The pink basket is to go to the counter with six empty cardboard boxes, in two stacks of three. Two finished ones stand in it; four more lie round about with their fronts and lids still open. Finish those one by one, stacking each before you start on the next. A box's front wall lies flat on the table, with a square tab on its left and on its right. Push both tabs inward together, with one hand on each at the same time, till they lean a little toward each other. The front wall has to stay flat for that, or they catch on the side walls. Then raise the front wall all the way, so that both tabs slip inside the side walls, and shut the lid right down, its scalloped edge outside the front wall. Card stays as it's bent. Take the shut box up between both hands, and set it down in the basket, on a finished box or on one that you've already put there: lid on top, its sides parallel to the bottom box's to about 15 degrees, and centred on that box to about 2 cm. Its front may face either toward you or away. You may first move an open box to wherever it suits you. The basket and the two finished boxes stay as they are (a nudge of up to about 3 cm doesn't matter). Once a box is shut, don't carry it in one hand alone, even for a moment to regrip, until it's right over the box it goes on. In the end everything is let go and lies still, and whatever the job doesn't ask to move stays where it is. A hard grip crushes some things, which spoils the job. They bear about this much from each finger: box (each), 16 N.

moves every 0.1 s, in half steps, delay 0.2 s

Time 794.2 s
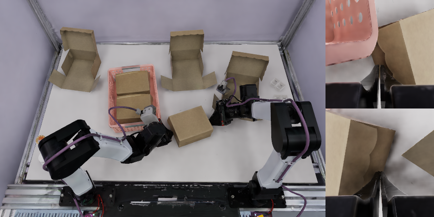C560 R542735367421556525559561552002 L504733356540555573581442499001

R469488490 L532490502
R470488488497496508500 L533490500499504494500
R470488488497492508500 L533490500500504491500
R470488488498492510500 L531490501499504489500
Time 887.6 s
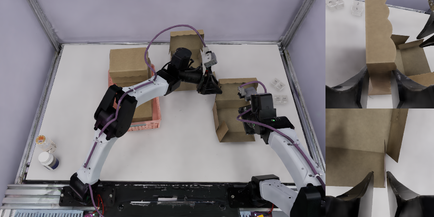C560 R579718354504580560597481518019 L554702387598517492496475403028

R474574408508524525500
R484578424502524519500
R489584452502528519500
R491586482505530515500
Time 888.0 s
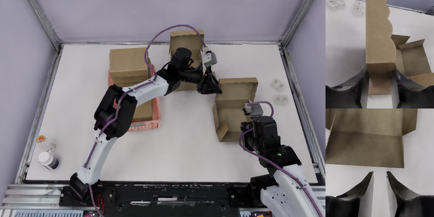C560 R574721342497570571599492512019 L554702387598518493497475403027

R493570519503526512500
R494536552505522506500
R497488583509520505500
R501466595510516502500
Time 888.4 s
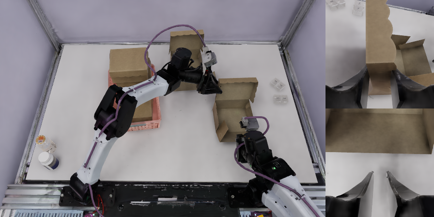C560 R571732338497571570600499506019 L554702387598518493497475403027

R498448603516510506500
R496446608520506506500
R495466597518502505500
R495482584512498503500
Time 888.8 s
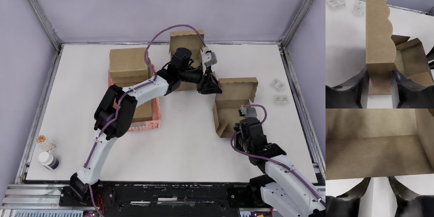C560 R571732348502573568600499498019 L554702387598518493498474403027

R496484562512498501500
R496482544512498501500
R494470512514498502500 L499498494512500501500
R496464486512500501500 L500498487520500500500
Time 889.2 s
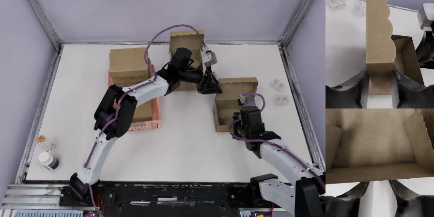C560 R571732358502573568600499498019 L554702387598518493498474403027

R495450461510500502500 L500498476535500499500
R500452434504500500500 L498498463544502499500
R504476434 L499498470539502497500
R515470442489498496486 L497500475541504498500
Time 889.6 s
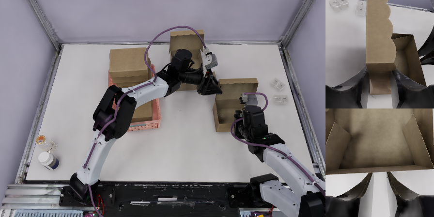C560 R570725357499567575600501500019 L554702386598519496499482402027

R520458453487494495486 L496500473543504497500
R516462464487492495492 L497500475537504498500
R514448473490486498500 L498502472540502496500
R513444476489480496500 L497504475542502496500
